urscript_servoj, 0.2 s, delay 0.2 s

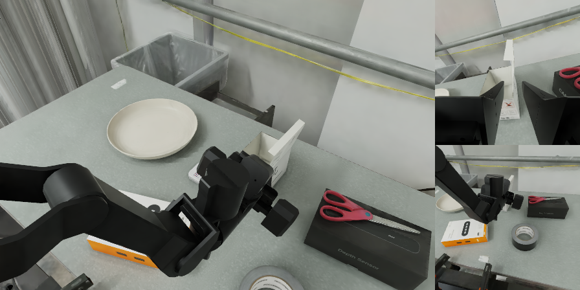R joints -17 107 40 50 -17 10, 467 -92 145, 97 1 -26, -5 -97 -24, 25. Camera 110 -232 581, 60 40 -70, 56 -83 0
servoj([-0.3046, 1.8595, 0.7062, 0.8805, -0.3042, 0.1688])
rq_move(179)

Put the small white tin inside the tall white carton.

servoj([-0.3083, 1.7197, 0.6738, 0.6663, -0.3035, 0.0991])
rq_move(62)
